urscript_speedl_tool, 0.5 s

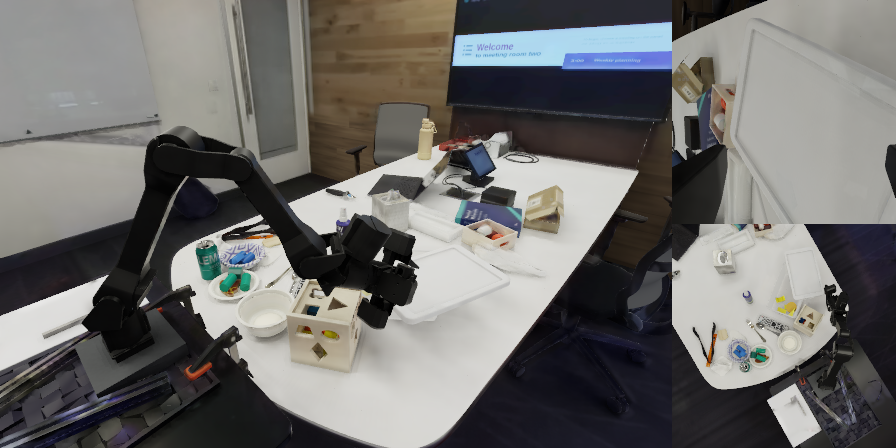R 138 414 565, 75 48 46, -33 87 -36, 61. Camera 638, -1 45 90, 100 2 0

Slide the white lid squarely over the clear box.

speedl(in_tool([-0.006, 0.041, 0.022, 0.00, 0.00, 0.00]), a=5)
rq_move(72)
